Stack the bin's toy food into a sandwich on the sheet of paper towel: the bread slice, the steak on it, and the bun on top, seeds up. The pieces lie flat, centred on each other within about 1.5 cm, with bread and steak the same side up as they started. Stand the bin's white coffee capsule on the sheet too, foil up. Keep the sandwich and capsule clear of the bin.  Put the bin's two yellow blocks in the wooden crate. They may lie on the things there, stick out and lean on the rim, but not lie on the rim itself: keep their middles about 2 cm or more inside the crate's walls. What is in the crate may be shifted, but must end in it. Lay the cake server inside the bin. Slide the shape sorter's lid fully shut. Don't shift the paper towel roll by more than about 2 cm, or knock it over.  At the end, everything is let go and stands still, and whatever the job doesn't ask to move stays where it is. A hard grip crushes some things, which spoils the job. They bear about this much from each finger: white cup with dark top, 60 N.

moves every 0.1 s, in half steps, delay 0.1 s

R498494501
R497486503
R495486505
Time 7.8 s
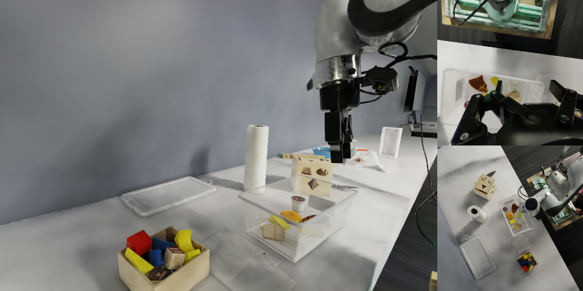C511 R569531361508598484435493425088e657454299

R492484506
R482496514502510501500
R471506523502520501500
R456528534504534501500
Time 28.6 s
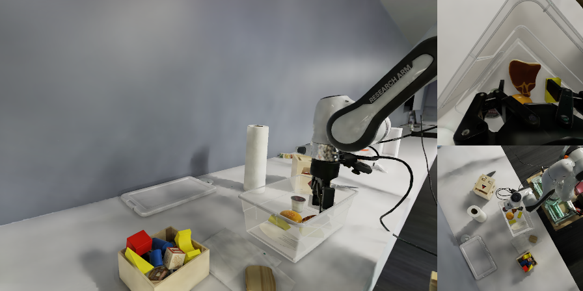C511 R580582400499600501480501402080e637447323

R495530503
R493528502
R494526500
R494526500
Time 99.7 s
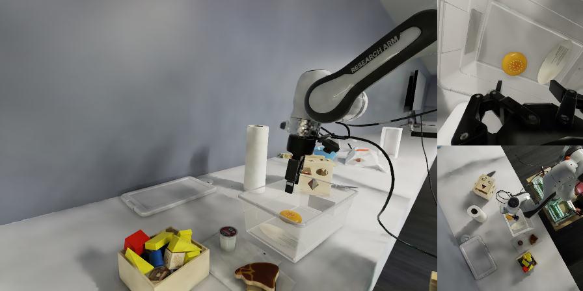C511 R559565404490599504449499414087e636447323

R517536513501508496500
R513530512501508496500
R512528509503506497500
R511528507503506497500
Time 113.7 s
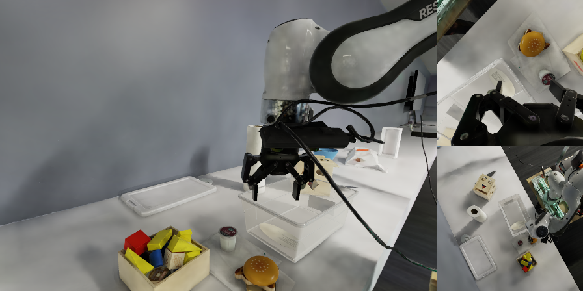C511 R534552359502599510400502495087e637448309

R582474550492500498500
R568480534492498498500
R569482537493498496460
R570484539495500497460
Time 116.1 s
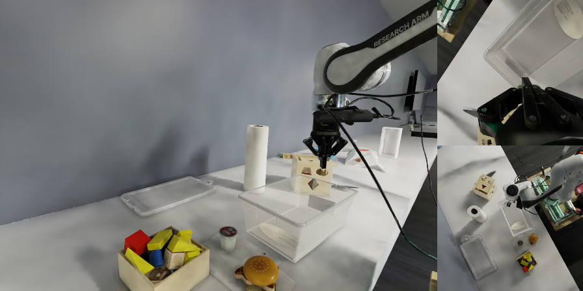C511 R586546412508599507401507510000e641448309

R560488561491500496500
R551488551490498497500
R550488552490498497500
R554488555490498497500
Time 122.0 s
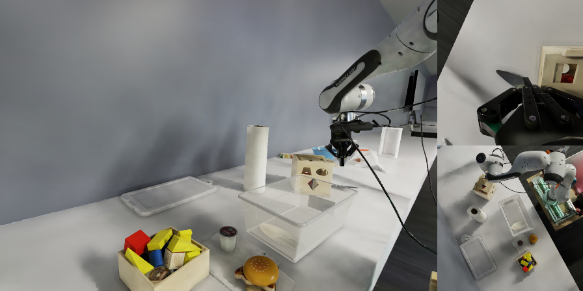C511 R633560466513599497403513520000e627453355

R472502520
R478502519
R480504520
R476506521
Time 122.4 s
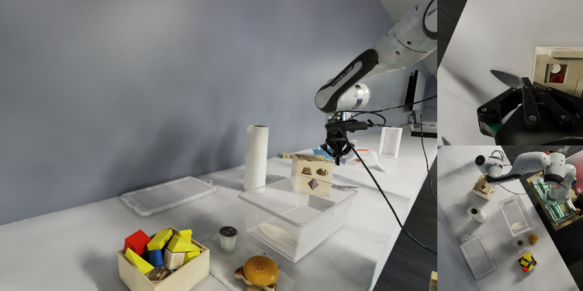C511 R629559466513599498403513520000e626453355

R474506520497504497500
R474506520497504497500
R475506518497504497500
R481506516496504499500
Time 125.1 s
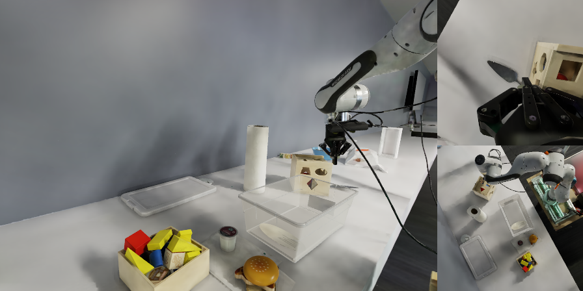C511 R630559471511599503401511505000e627454356

R542512519523442508522
R535514526522442510522
R529516530522442512520
R528518534520442511511
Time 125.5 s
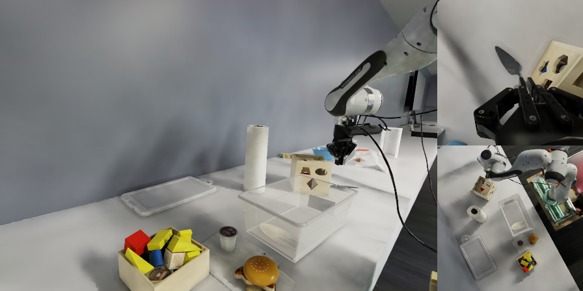C511 R635560474503599514403506479016e629453354

R523524537520442511500
R520532540520444509500
R513542538520444509500
R509548537518446509500
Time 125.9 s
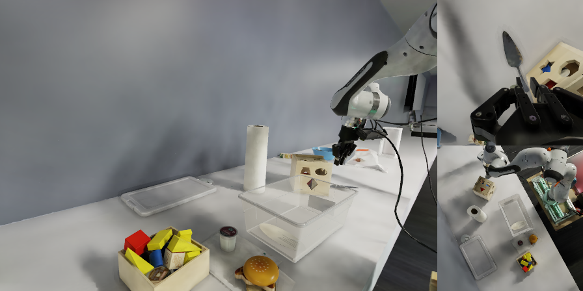C511 R636562478489597521412500453023e631453355

R511540530513460505500
R511536528512470501500
R509532527509480498500
R506530524509484498500
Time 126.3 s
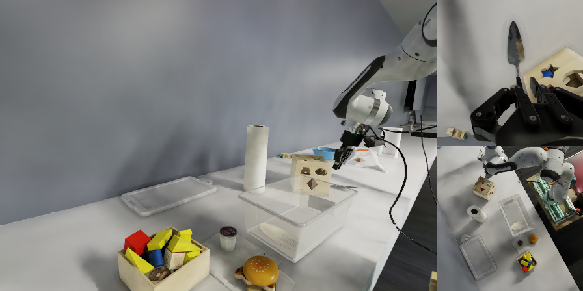C511 R635567480479595522423498437023e631455359

R506530524509486498500
R510530523509488498500
R513530522507488498500
R515528522507490498500
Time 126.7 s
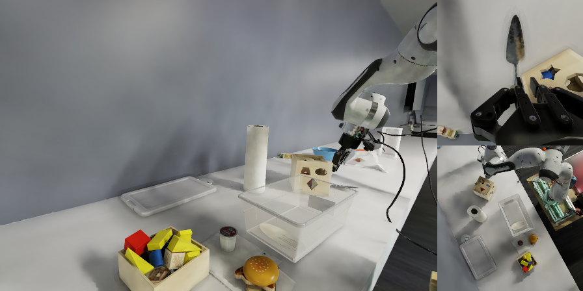C511 R633570480476594522427497432023e631456361

R515524521507492498500
R516520519507494496500
R518514517507496496500
R518512517505496495500
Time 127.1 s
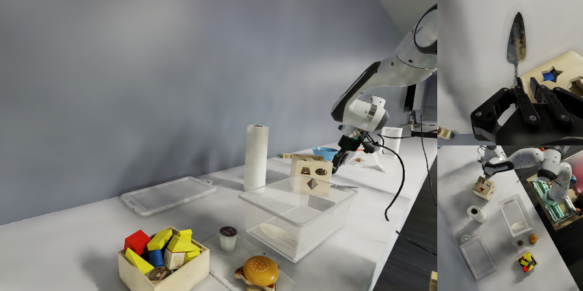C511 R633572481474594522429497429023e631457363

R518510517505498495500
R519510515505498495500
R517510513505498495500
R512508509
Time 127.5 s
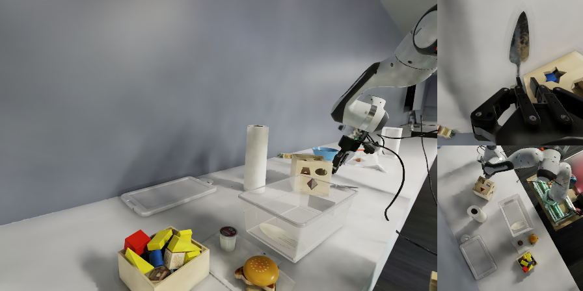C511 R634572482475594523430498429023e631457364

R505504505
hold
hold
hold
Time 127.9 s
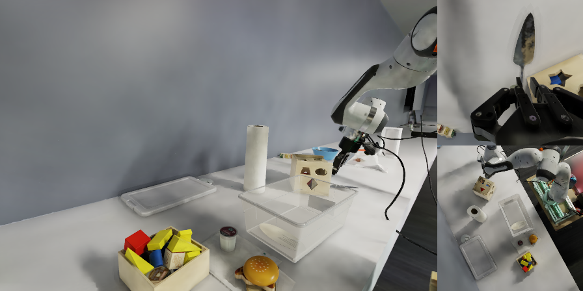C511 R635573483476594524430500428023e631458365

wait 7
R491524504
R485542511501502502500
R484550512
R486558513
R491554512
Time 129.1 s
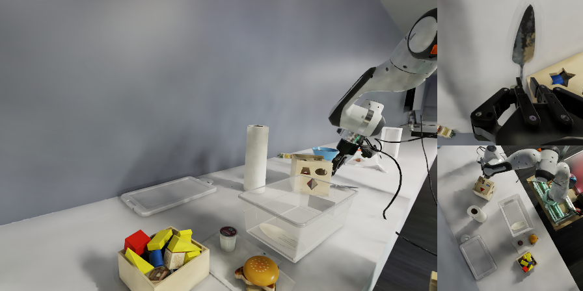C511 R633577484474593525430500429023e631459367

R492546514
R494536515
R496528515
R498524516
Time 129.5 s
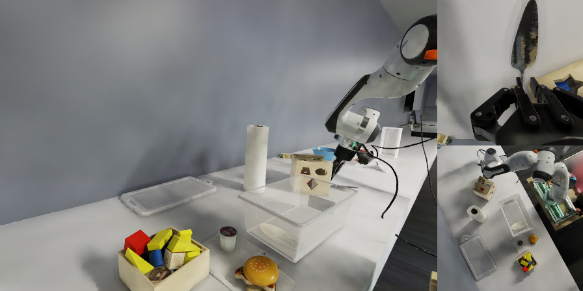C511 R631583485475594524430499429023e630462370

R498524516
R498522514
R498522514
R498522514
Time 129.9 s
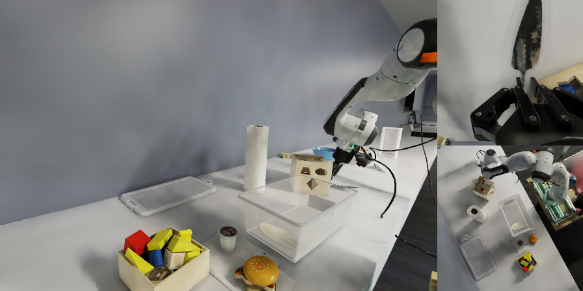C511 R630586486475594524430499429023e630463372

R499518512
R501512511
R502508509
R502506509
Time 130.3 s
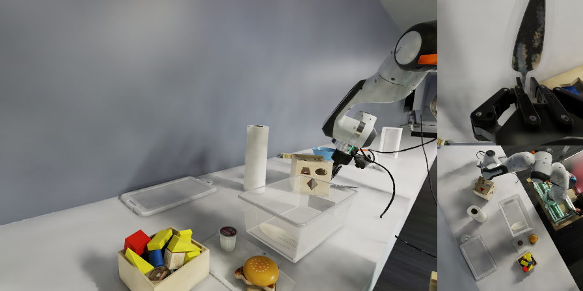C511 R630588486475594524430499429023e630464373

R502506509
R502506507
R502506507502498501478
R503504505502498501478
R501502502500500500480
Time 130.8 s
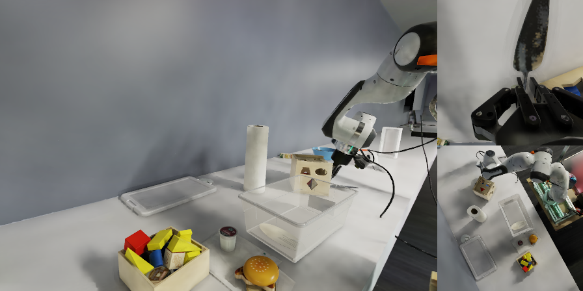C511 R630588487475594525430500429016e630464374

R502500501500500500490
R500500500500500500491
R501500498500500500491
R501500498500500500491
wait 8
R505486497
R512472495
R524440488
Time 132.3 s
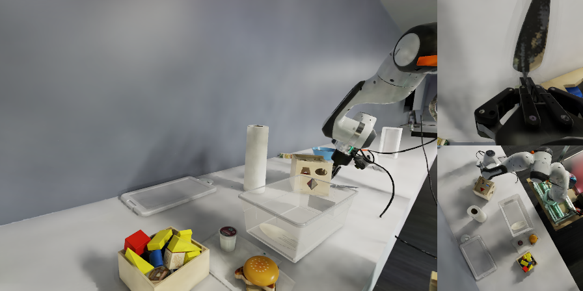C511 R630588488475593525430500429009e630464374

R536406482
R538390475
R534388465
R520418464493500502491
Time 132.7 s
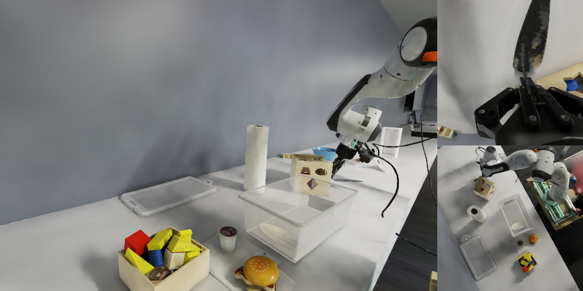C511 R635579489475593528430503428009e631462370

R509452465493502502491
R500480469492502500491
R497494470492502500491
R497496472492502500491
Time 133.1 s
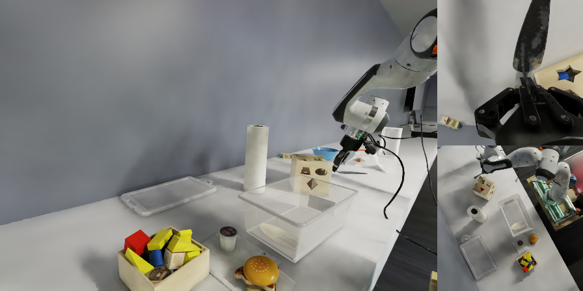C511 R638572488475593528430503428009e632459366

R496494476492502500491
R497490481494500500491
R497488487
R498490491
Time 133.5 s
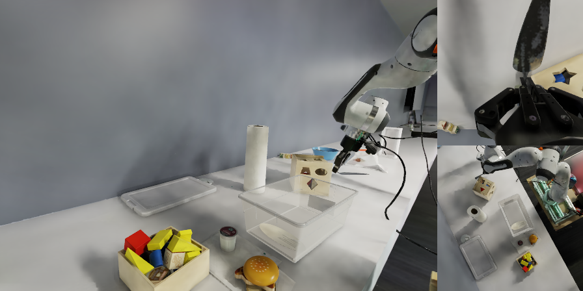C511 R637572485475593525430500428009e632458365

R499496496
hold
hold
R499504502
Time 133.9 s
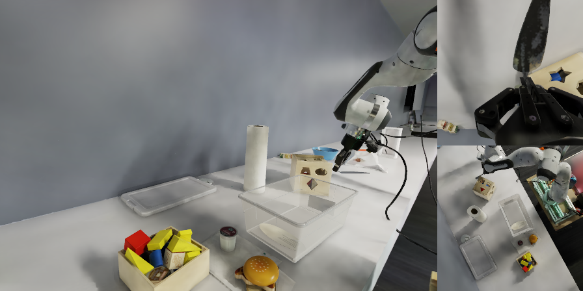C511 R637570484474593525430500428009e632457364

R501502504
R501502504
R501502504
R501502504
R501502504
R501502504
R501472504
R501444504
R499396502500508500491
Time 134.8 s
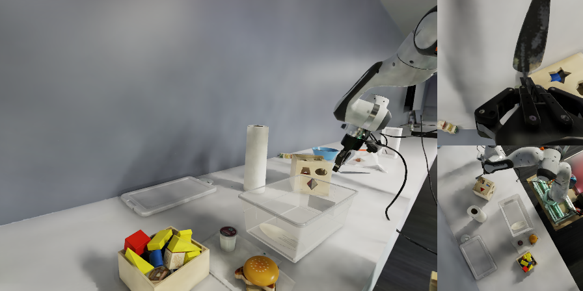C511 R637570484475594525430500428009e632457363

R495356497499516502491
R485356486501522502491
R478374474501526502491
R469406459499528502491
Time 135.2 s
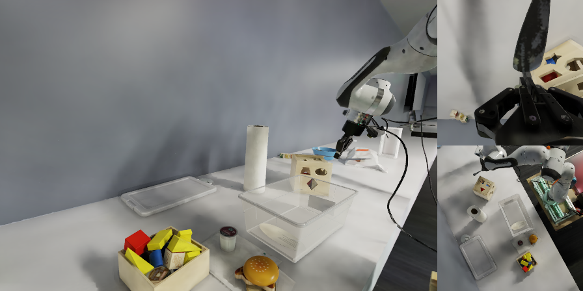C511 R637553485477594527425501434009e633454356

R464434447498530501491
R454454432498532501491
R444464421499534502491
R454474432501528502491
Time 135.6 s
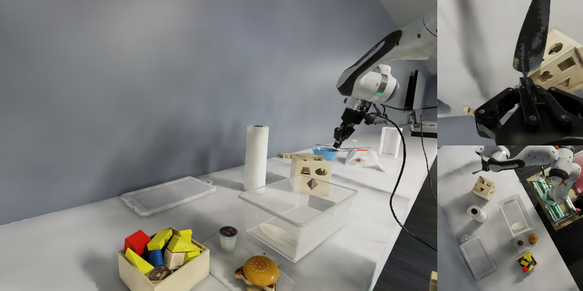C511 R632542479482594529416500446009e633450346

R448480431504528501491
R446488428504530501491
R442492423504534501491
R452494438506526502491
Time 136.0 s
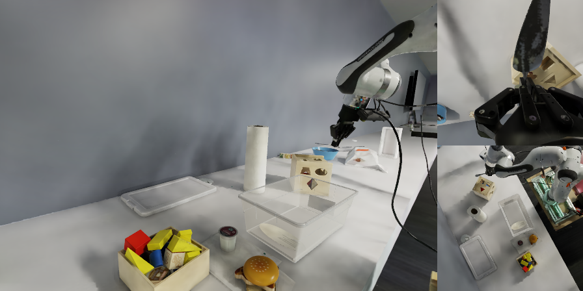C511 R625539470486594530409499459009e633447336

R451498435506528500491
R451502433506530500491
R445506426506534500491
R456504441506526500491
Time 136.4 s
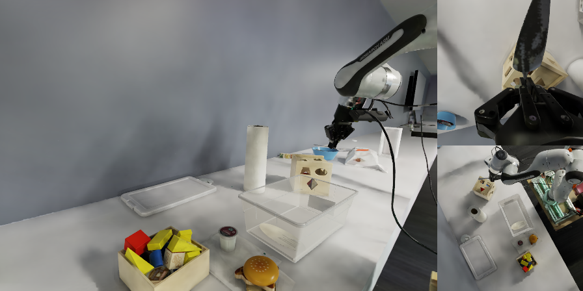C511 R617540461491594531404499473009e633447327

R458504439508526500491
R459504436506530500491
R454506430506534500491
R465504443506526500491
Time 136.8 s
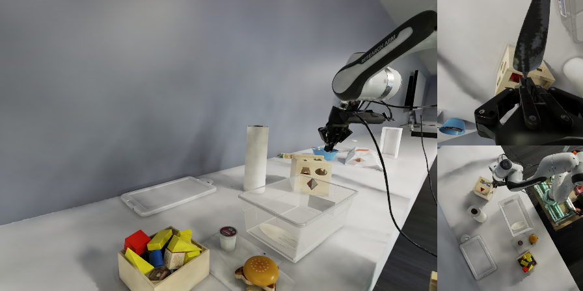C511 R608541451495594533401499486009e633447319

R464504441507528498491
R464504439507530498491
R456506433507536498491
R467504446505528497491
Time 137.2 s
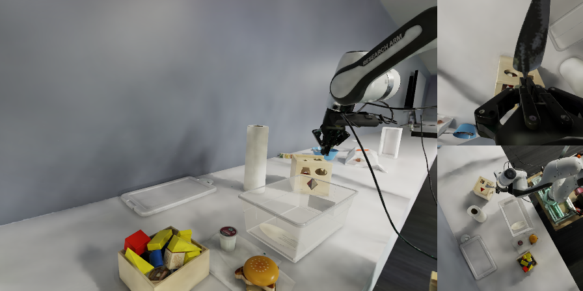C511 R601542443500594534400499501009e631447312

R468506442505528497491
R469506436502530499491
R463508428503534497491
R472504441501528496491
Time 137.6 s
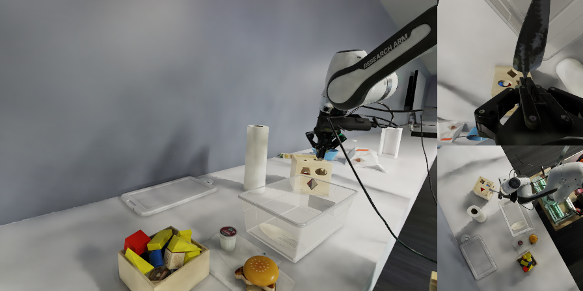C511 R593544434504594535401499515009e629448305

R471504439501530496491
R469506436501532496491
R460508430501536496491
R469506444501528498491
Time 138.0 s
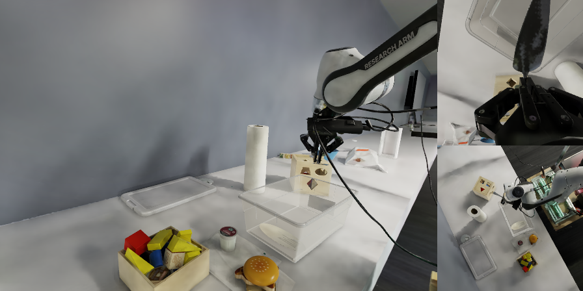C511 R586545425510594534404499529009e628450300

R466508441501528498491
R462512438500532500491
R451516427500536500491
R459512442500528500491
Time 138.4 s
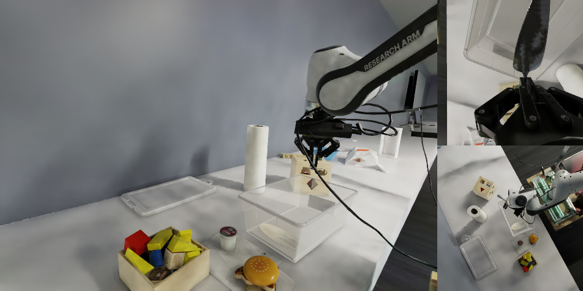C511 R580547416516593533410500543009e626451296

R459520442500528500491
R459530442498532501491
R467526454498526501491
R466542456498528501491
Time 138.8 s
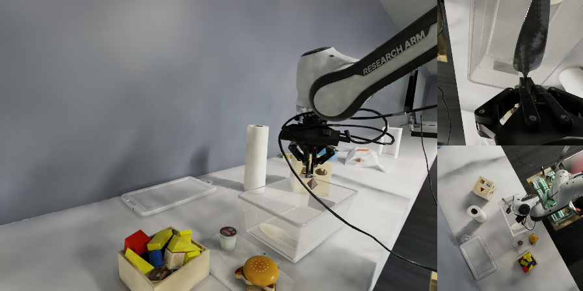C511 R573550407520593531416500555009e624453293

R466554458498530501491
R473550468496526501491
R475566471494528500491
R477578476493530502491
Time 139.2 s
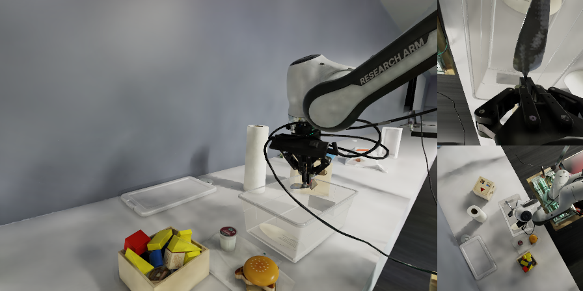C511 R569556402524592530424499565009e621453293

R475588477493532502491
R474598483495528505491
R474598489497522505491
R476592496497516505491
